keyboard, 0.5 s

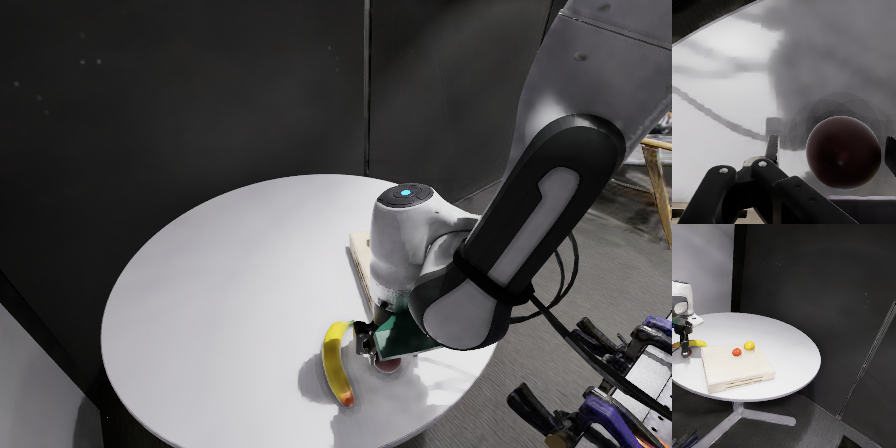R 82 553 359, 1 100 -1, -98 1 -18, 78. Camera 585, -2 57 82, 100 4 0

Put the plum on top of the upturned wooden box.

> x63
